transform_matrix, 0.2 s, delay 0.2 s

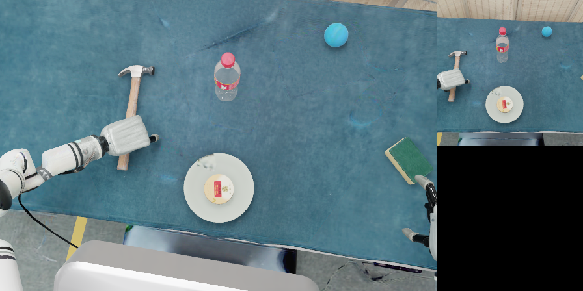R 316 -418 241, 37 58 -72, 86 7 50, 105, tips -42 64 139, -52 162 136, -39 79 76, -54 83 61, -64 75 55. L 408 222 22, 3 2 -100, 44 -90 0, 84, tips -2 68 146, 12 143 150, 18 84 88, 28 75 78, 50 74 68. Camera 225 -26 1107, 18 2 -98, 13 -99 0
right matrix: -0.345 0.861 0.374 0.316 0.810 0.072 0.582 -0.418 0.474 0.503 -0.723 0.241; gripper: 0.105; thumb: -0.042 0.064 0.139; index: -0.052 0.162 0.136; middle: -0.039 0.079 0.076; ring: -0.054 0.083 0.061; little: -0.064 0.075 0.055
left matrix: 0.896 0.443 0.033 0.408 0.442 -0.897 0.019 0.222 0.038 -0.002 -0.999 0.022; gripper: 0.084; thumb: -0.002 0.068 0.146; index: 0.012 0.143 0.150; middle: 0.018 0.084 0.088; ring: 0.028 0.075 0.078; little: 0.050 0.074 0.068

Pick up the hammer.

left matrix: 0.932 0.360 0.041 0.421 0.360 -0.933 0.013 0.172 0.043 0.002 -0.999 0.022; gripper: 0.090; index: 0.012 0.142 0.150
